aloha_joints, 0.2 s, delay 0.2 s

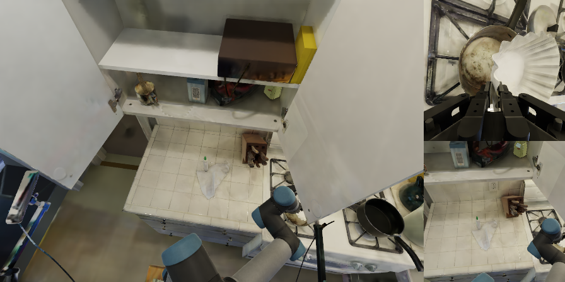R joints -228 -78 107 -144 -104 -62, 468 -417 146, 8 -46 -88, 15 -87 47, 10. Camera 155 -43 1186, 53 8 -84, 15 -99 0
[-3.986, -1.355, 1.871, -2.515, -1.820, -1.074, 0.12]

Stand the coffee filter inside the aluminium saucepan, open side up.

[-3.983, -1.315, 1.909, -2.591, -1.822, -1.071, 0.12]
